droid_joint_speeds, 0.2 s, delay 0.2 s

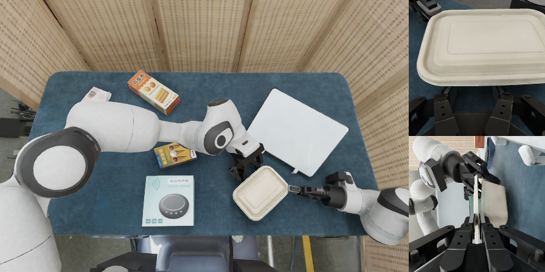R joints 67 -74 -125 -129 2 109 -82, 349 -332 71, 13 99 -5, -2 -5 -100, 6. L joints 15 63 -55 -107 9 134 59, 396 -201 26, -53 -46 -72, -66 75 1, 53. Camera 225 -23 839, 37 1 -93, 6 -100 1

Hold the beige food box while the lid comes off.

[-0.01, 0.04, 0.05, -0.02, 0.02, -0.03, 0.02, 1.00, 0.01, -0.01, 0.01, 0.02, -0.01, -0.02, 0.02, 0.37]
